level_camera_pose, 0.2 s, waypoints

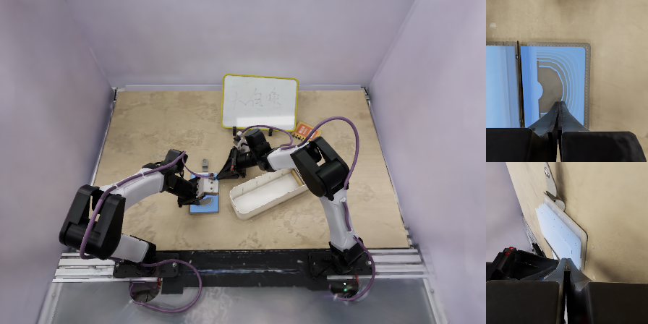R -78 929 468, -87 50 1, 49 87 -6, 0. L -147 930 364, 60 80 -1, 5 -4 -100, 0. Camera 957, 1 87 49, 100 -1 0
R480732367413550501549587494000 L463732341560580499505496400000

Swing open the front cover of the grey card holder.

R483733368414551503551586494000 L462734342557582502506498400000
